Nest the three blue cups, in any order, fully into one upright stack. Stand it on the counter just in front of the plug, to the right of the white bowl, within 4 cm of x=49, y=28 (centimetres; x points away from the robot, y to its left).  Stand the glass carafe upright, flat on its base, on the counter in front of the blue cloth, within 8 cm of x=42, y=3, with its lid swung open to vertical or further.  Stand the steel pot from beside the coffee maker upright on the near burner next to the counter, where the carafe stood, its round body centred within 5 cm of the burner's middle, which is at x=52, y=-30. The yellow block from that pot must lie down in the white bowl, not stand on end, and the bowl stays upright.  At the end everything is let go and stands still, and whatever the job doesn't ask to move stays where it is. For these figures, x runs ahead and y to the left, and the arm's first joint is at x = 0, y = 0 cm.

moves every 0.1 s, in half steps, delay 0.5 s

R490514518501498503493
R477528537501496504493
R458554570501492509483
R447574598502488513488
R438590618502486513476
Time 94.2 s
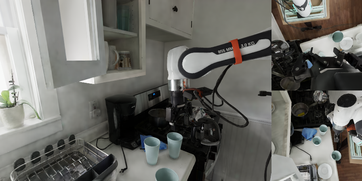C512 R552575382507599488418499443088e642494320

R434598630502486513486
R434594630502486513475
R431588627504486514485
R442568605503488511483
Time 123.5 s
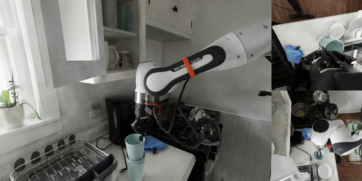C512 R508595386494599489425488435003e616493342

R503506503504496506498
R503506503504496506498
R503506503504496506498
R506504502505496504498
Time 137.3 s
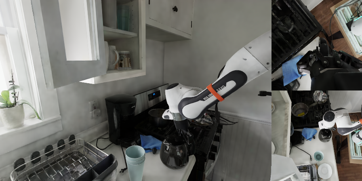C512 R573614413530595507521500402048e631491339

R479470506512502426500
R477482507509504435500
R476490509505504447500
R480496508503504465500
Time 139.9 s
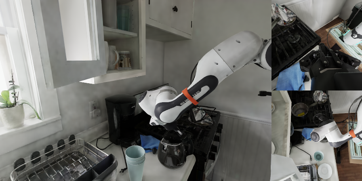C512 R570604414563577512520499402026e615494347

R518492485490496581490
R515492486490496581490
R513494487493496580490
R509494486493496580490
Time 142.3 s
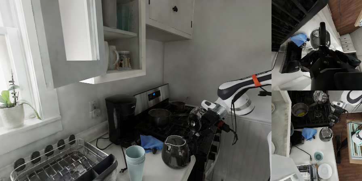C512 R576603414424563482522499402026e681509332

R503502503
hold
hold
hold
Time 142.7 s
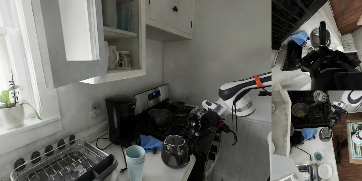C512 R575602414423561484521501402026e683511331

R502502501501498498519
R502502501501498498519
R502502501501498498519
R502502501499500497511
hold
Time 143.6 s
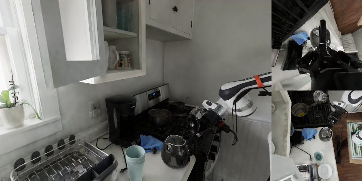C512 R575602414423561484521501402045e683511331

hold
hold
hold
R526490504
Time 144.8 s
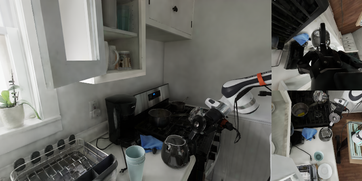C512 R584597420423562486519501402045e681509330

R404528669521498418500
R408536659523500419500
R435528628522502434500
R451516623522504440500
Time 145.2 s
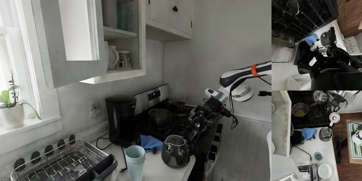C512 R587590441430571490518504402045e671504340

R466508603521502450500
R454508615521500444500
R434510630521498435500
R439528615517498442500
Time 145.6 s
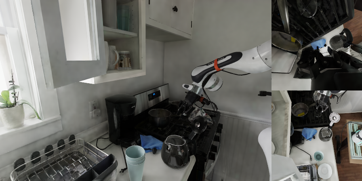C512 R570593461456590495520504402045e640496355

R452546594511502453500
R480540561508502469500
R499516540503502484500
R507490523502502494500
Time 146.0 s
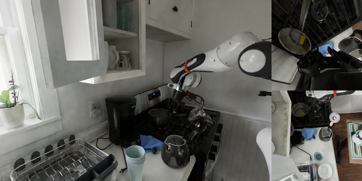C512 R561593475478597505520510402045e605499358

R506474515
R501472509
R501476504
R500482500
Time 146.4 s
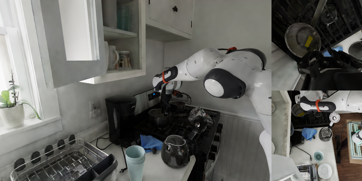C512 R555602485499599510523510403045e585510362

R499488497
R499494496
R501498496
hold
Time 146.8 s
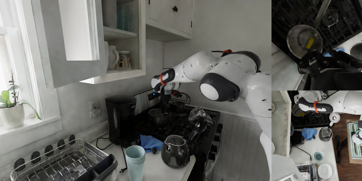C512 R556601487499599511522511403045e583512364

R501502496
R503502497
R503502497
R503502497
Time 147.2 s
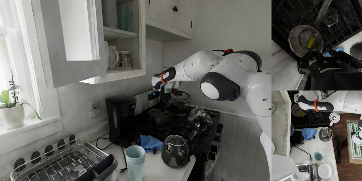C512 R555599487498599511522511403045e584511364

R503502497
R503502497
R503502497
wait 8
R501524504
R502548507
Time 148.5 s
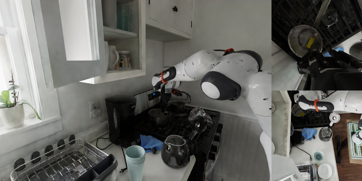C512 R556599486498599510522510403045e584511364

R503580511502500501491
R501604517502500501491
R501600521502500501494
R500588525
R498558527
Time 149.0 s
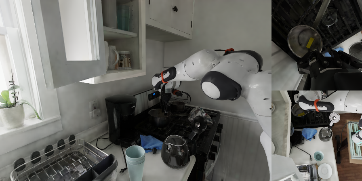C512 R556601486498600510522510403045e584511364

R496534526
R494520523503498505465
R493512521503498505465
R493512521503498505468
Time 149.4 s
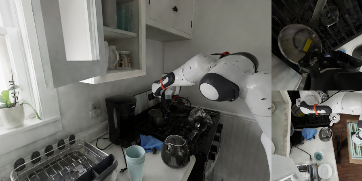C512 R557613485500600509521509403035e583513365

R494512519503498505479
R497514516501498503488
R498510512502498501495e493512508
R498510512502498501495
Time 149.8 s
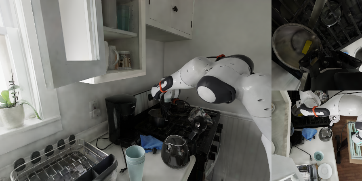C512 R557616486500600510521509403022e581515367

R498510512502498501495
R498510512
R498510512
R498510512
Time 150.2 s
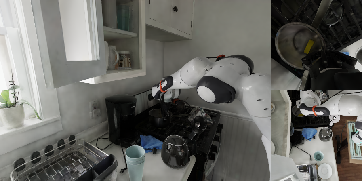C512 R557616487499599510521510403006e581515367

R498510512
R499490510
R499468510
R520446496
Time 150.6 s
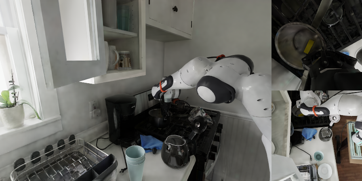C512 R557616487498599510522510403006e582515367

R544424483
R581424459
R605432436
R619448415
R621462407499498508495e667394441
R615474405499498510495e707396453
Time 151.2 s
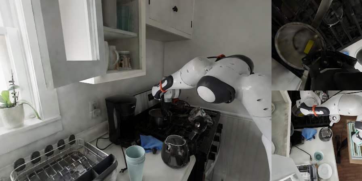C512 R558615487499599510522510403006e583513366

R588478418500498513495
R560486427498498518495
R545498433497498522495e581464451
R552506437498498518495
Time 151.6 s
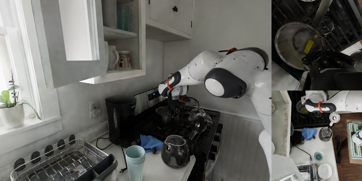C512 R576609480504599511521510403006e591506359

R554498459504498508495
R553480480511500499495
R533468502512500496495
R518464514512500496495
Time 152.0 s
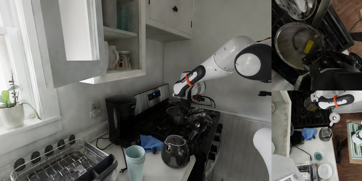C512 R592607468502600509521509403006e608496352

R506464519512500496495
R501466521511500497495
R501468521511500499495
R503470522511502499495
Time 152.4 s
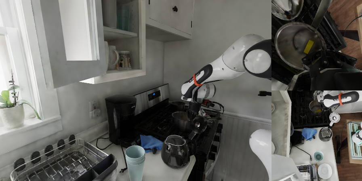C512 R600611459496600505522506403006e610495347

R504474520509502499495
R502480513
R499488508
R496492505
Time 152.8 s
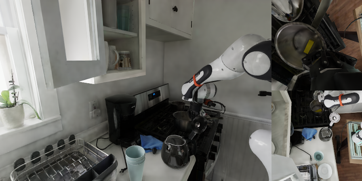C512 R600610459498600507522507403006e607495345

R497496503
R497498503
hold
hold
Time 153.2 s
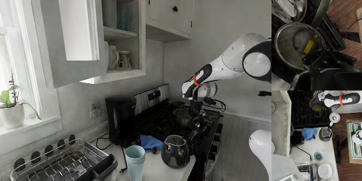C512 R601607461499599511521511403006e606495344

hold
hold
R498520499
R498538499
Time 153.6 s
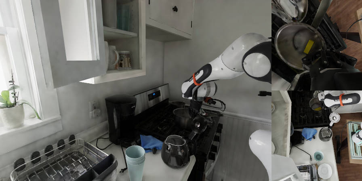C512 R601607462499599511522511403006e607495344

R500552500
R502560501
R507556498
R507550498
R504534499
R503524499
R503516499501500496521
R504514499501500496521
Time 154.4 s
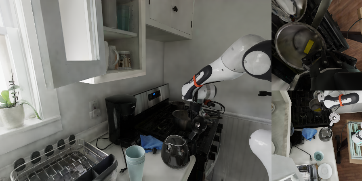C512 R600612462497599511521511403006e609495347

R505514497499500496520
R505522485496500494510
R504524480495500496500
R502522482
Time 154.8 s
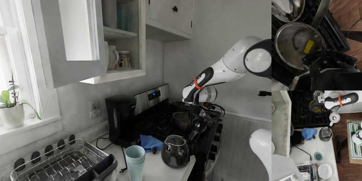C512 R600615462496599511521511403007e612494349

R503518484
R503512491
R503506497
hold
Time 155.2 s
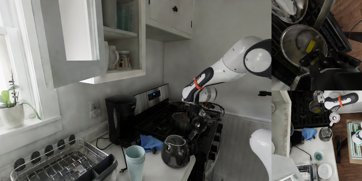C512 R600615464498599512521513403027e612494350

hold
R501476498
R500450494
R500406494498504499506
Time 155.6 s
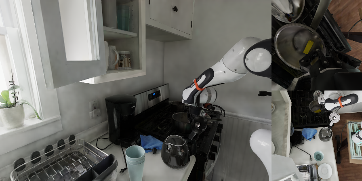C512 R600617462498599511521511403027e612494350

R494368492496508501506
R480388529489530501513
R470432547485540499509
R467462554484544503507
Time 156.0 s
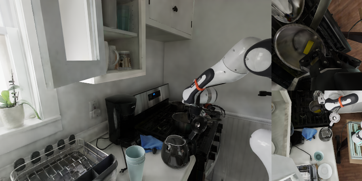C512 R601616462498599511521511403027e611494349

R471472556485540508508
R471482556485538514508e491520573
R471490568479550512508e413552585
R470504560477548507500e386564583
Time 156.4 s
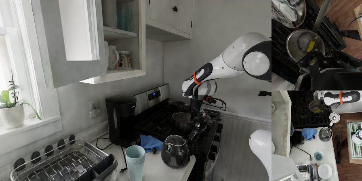C512 R601603465502600509509509401042e609495347

R469522551475544500500e378574582
R474532529479528493500
R477532511484514492500
R479524499489506494500
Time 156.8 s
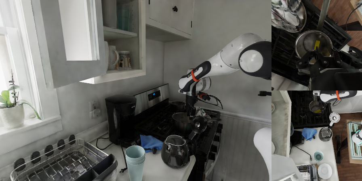C512 R599601474499600505487504401050e610497357

R480514491490502499500
R481508487491502503500
R482506486490502505500
R487506487492500504500
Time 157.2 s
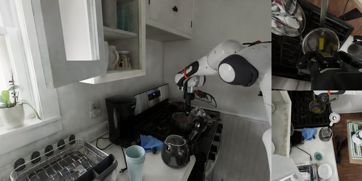C512 R597602482498600499470498405050e602502365

R492506493
R495506496
R499504497
hold
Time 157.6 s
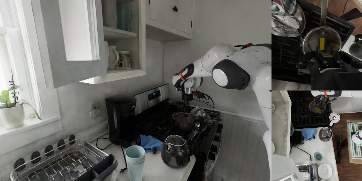C512 R596603482499600497468496405050e598504367

hold
hold
hold
hold
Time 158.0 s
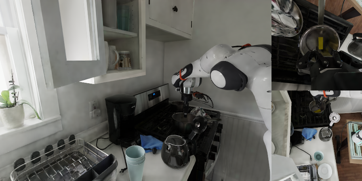C512 R595604481498600494468494405050e597505367

hold
hold
R497528497497498501500
R496558494496496501500
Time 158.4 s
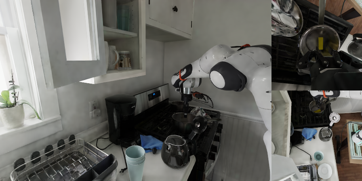C512 R595604481499600494469494405050e596505368

R494606492491494501500
R497644491489492501500
R502642494492494497500
R506624500497496495500
R507578504e486522523
R504540506e499506510
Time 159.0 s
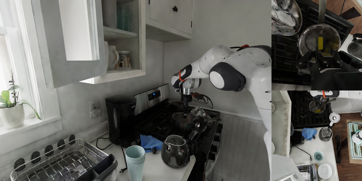C512 R593608480496600492471491405050e595507370

R503514505506500500460
R505506504506500500460
R504506501504500501460
R501508496504500501464
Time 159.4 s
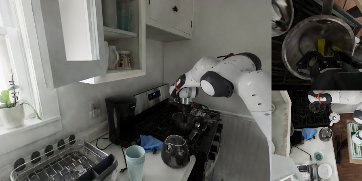C512 R593627478497599486473486405050e591513375

R501508496502500501471
R501508496502500501471
R501508496502500501471
R502508494
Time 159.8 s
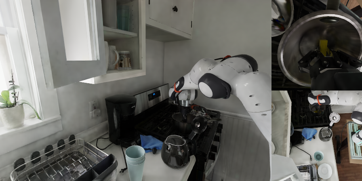C512 R593628479498599487473487404030e590514376

R503508492
R503508492
R503508492
R503480497
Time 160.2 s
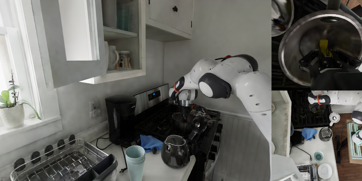C512 R593628479497599488473487404029e590514376

R504450499
R506398506
R507348511
R496312501499506497490
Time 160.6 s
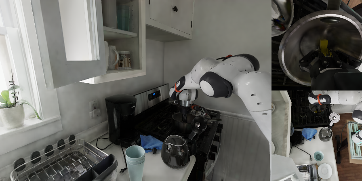C512 R593628479496599489473488404029e591513376

R486298485497510497490
R453338438497522497490e578430425
R425382395497530495490e602424409
R403428361496538494490
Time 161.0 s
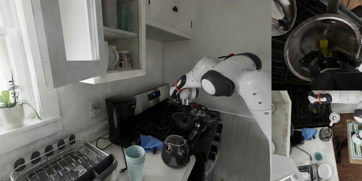C512 R594620481497599490475489404029e594510374

R393458338494540498490
R393474334497542501490
R396482335498544506490
R398482338499544508490
